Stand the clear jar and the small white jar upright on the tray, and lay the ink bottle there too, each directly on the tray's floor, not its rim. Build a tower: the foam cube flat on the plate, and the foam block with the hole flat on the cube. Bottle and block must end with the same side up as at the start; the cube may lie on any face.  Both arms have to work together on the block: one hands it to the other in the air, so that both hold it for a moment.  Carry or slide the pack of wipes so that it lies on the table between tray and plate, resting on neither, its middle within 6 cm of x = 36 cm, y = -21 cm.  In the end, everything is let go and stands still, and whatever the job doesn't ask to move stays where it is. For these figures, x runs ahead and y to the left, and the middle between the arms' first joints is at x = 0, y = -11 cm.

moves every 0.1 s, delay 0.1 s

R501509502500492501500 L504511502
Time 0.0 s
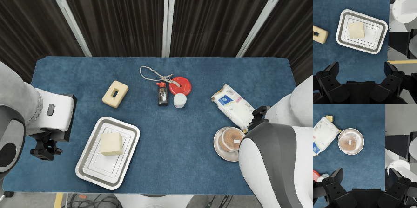C569 R558642276498600496494496400085e553554161 L434639283500600500495500400085e428555164

R503518504500484502500 L507521503500499500500
R504527505500477503500 L511532504
R505536506500474503500 L514541504499497500500
R505540506499473502500 L516545504498496499500
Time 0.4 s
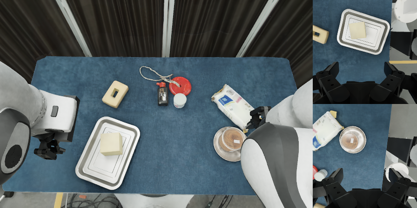C569 R558645277496600497507497400085e554554162 L435642284499600502495502400085e428554165

R505542507499472501500 L518545505498496499500
R505541507498472501500 L519544505498496498500
R505540508498471501500 L519543505498497498500
R506539508498471502500 L519543505498497498500
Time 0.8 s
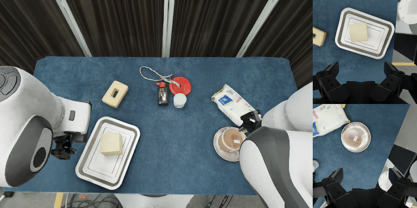C569 R560654278494600497533499406085e557552167 L438654285498600502498502400085e429552171

R506539508498471502500 L519543504498496498500
R506539507497472501500 L519543504498496498500
R506540507497472501500 L519543504498496498500
R506540507497471501500 L519543504498496498500
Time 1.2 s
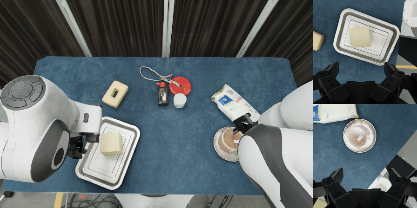C569 R561664280492600494560500420085e560549177 L442666287499600501500501400085e430549181

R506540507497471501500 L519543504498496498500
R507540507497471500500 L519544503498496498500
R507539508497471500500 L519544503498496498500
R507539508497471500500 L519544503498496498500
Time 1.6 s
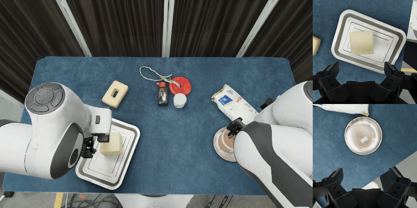C569 R562673281492599491577501437085e561547186 L445675289499600501502501400085e431547191

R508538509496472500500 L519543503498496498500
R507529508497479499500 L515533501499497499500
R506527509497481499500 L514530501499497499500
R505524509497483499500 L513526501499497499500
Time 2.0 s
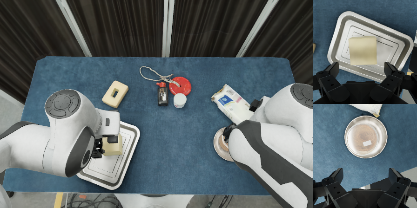C569 R564681282493599488590501457085e561547196 L449685290499600501504501400085e433547202

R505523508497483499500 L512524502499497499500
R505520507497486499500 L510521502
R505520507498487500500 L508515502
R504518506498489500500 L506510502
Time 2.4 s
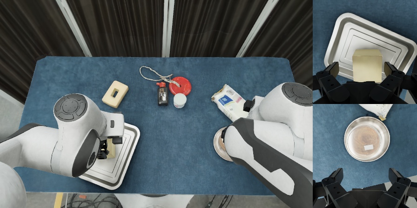C569 R564686283495599485596500470085e560547202 L451691290500600501506501400085e433547209

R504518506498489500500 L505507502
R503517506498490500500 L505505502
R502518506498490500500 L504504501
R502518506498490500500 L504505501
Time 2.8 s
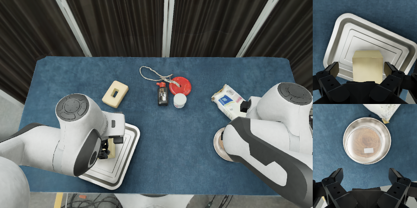C569 R565689284497599484598500481085e559547207 L451692291500600500507500400085e434547211

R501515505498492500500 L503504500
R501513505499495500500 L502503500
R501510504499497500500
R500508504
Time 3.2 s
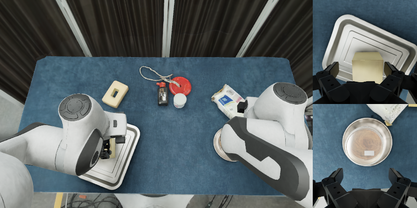C569 R566691285498599483599500486085e558548209 L452693291500600500507500400085e434548212

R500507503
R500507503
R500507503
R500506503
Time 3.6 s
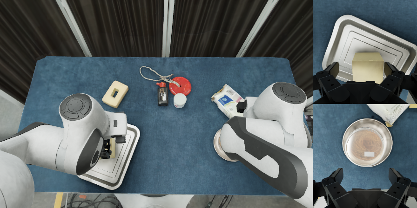C569 R566691285498599483599500487085e558548211 L452693291500600500507500400085e434548213

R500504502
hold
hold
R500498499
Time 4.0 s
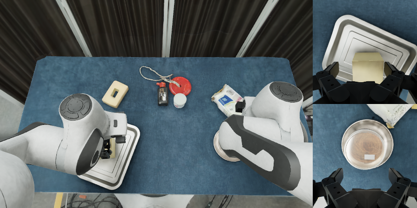C569 R566693286498598482599499487085e557549213 L452693291500600500507500400085e434548213

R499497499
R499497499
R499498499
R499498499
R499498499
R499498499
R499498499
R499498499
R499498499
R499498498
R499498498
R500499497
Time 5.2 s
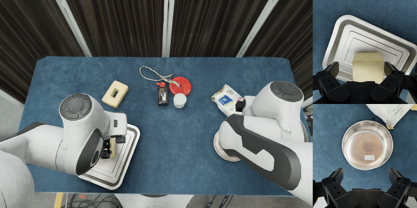C569 R566693286498598483599499487085e557549213 L452693291500600500507500400085e434548212

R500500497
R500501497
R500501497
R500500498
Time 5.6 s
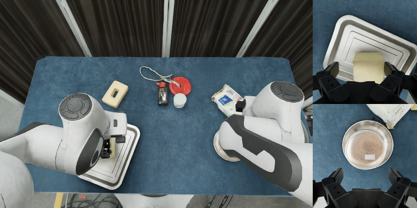C569 R566693286498598483599500487085e558548213 L452693291500600500507500400085e434548212

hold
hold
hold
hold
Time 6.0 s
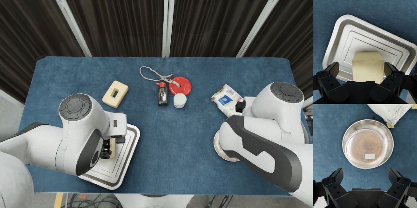C569 R566693285498598482599500487085e557549213 L452693290500600500507500400085e433548212

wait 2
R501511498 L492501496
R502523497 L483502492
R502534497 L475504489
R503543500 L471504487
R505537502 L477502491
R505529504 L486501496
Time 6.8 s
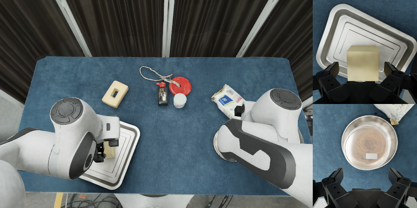C569 R565698283496598483599502487085e557549216 L446694287500600499509499400085e433547210

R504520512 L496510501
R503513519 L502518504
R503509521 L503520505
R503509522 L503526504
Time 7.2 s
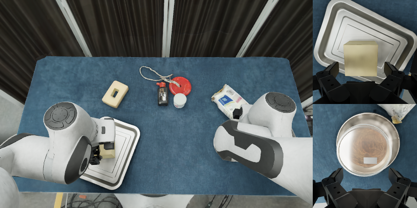C569 R566702284497598482599501487085e555551221 L444695286500600500508500400085e432547210

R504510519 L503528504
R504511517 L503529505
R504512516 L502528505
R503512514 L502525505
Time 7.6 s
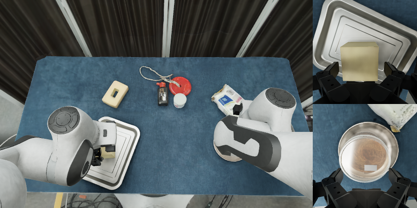C569 R566702287497599484599501487085e555551223 L444699286500600501507501400085e432548214

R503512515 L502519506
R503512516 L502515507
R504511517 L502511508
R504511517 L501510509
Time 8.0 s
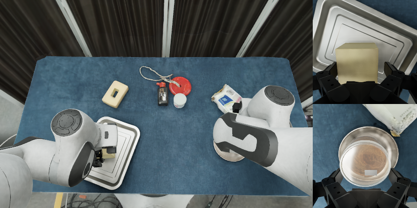C569 R566702289497599484599501487085e554552224 L444702285500600500507500400085e433549218

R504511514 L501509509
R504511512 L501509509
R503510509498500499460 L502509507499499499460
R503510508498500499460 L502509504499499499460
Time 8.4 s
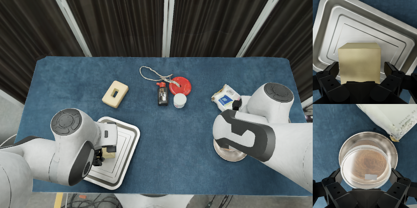C569 R567703291498599484599500487084e554552226 L444703287500600501507501400083e433549220

R502510507498500499460 L502507502499500500460
R502510507498500499460 L502504500499500500460
R502510506498500499460 L502503498499500500460
R502510506498500499460 L502503497499500500460
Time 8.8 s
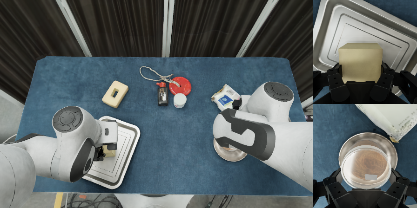C569 R567703292497599484599500487082e554553227 L444704288500600501508501400062e433550222

R502510505 L502503497499500500460
R502510503 L502503497
R502510502 L502503497
R502510502 L502503497
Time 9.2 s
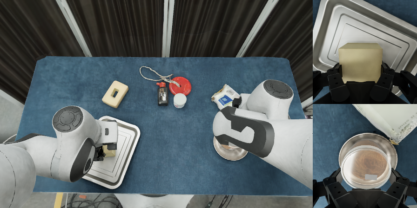C569 R567703293497599483599500487082e554553227 L444704288500600501508501400062e433550222

R502510502 L502503497
R502510502 L502503497
R502510501 L502503497
R502510501 L502503497
R502510501 L502503496
R502510501 L502503496
R502510501 L501503496
R502510501 L501503496
R502510501 L501503496
R504490499 L507487496
R506470497 L513470497
R512465489 L523467497
R518462483 L532465497
R523468475 L538470496
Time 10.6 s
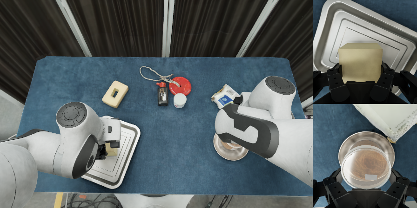C569 R568699292498598481599500488082e555552225 L447701289500600499507499400061e433549221

R525477468 L542477493
R524486463 L543483492500500499490
R523492461 L542486493
R522494462 L541487494
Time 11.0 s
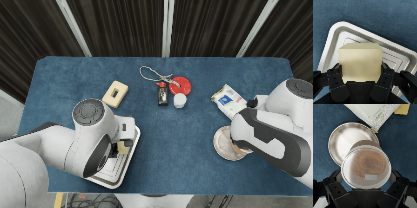C569 R576694286498598481599500487082e559549216 L459697290499600500506500400061e435549218

R522494464 L541489495
R522494466 L542491496
R523493467503499500490 L543494496499500499490
R522494468504498500490 L543495497
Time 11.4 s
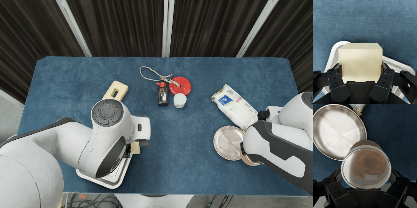C569 R583694276498598479599499486082e561548210 L470695290500600501506501400061e438549218

R522494468504498500490 L542496497
R521494468504498500490 L541496497
R520495469504499500490 L540496498
R520495469504499500490 L539495498499501502490
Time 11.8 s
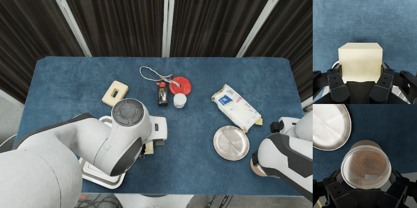C569 R591693267497598479599499486082e564547203 L483695290502600501506501400061e440550221

R520496470504498500490 L539495499
R520496470504498500490 L539495499
R519496470504498500490 L539495499499502501490
R512496479504498499490 L539495499
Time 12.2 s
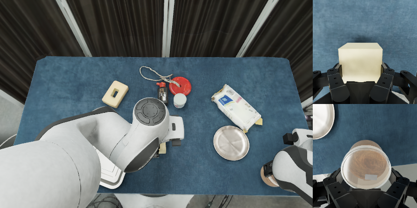C569 R599693258497598479599500485082e565547198 L495695290502600501505501400061e443552225

R504496488504498499490 L539495499
R497496495504498499490 L539495499
R495497499503498499490 L539494499
R495498500503498499490 L539494499
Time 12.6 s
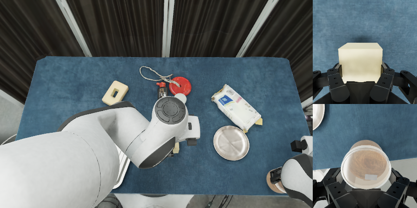C569 R602693254497598480599500485082e565547194 L506696290502600500504500400062e446554229

R495498500503498499490 L539494499
R495498500503499499490 L539494500500502503490
R496498500 L539494500500502503490
R497498500 L540493500500502502490
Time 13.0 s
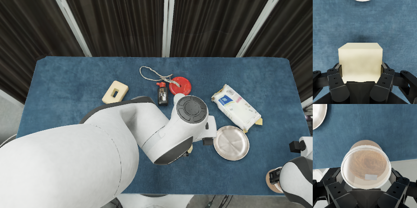C569 R601693254498598481599500488082e565547192 L518696291502600500504500400062e450557233

L540493500
L539493500
L539493500500501503490
R501502500 L539492500500502503490
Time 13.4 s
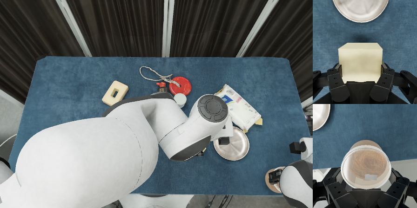C569 R600692254498599483599500487082e565547189 L530696291503600500503500400062e455560237

R501502500 L540492501500502503490
R501502500 L540492501501502502490
R501502500 L540492502501501502490
R501502500 L540492502501501503490
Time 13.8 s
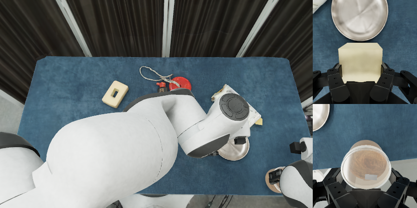C569 R600692254498599483599500486082e565547189 L542696291503600499502499400062e460565241

R501502500 L540491502501502503490
R501502500 L540491502502502503490
R502502500 L540491502502502503490
R502502500 L529491502502501503490
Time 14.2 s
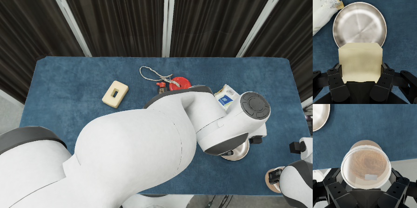C569 R600692254498599483599500486082e565547189 L553696292503600498502498400062e465570244

R502502500 L526491501502501503490
R502501500 L523491502502501503490
R502500501 L521490501502502502490
R502499502 L518489501502502502490
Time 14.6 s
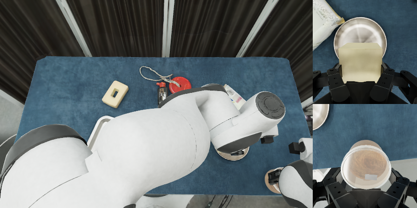C569 R600692254498598482599500487082e565547190 L561697292502600498502498400062e470574246

R502499502 L514491500502502502490
R502499502 L511493499502501503490
L509494499502501503490
L508495498502501503490
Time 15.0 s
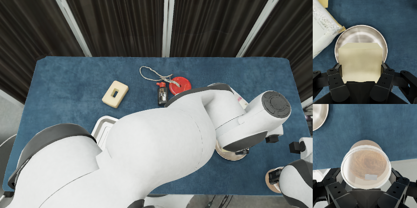C569 R601692254498598483599499487082e565547190 L565699293503600498501498400062e472577247

L508495498503502503490
L508495498503502503490
L507492498503501502490
L506490498502501502490
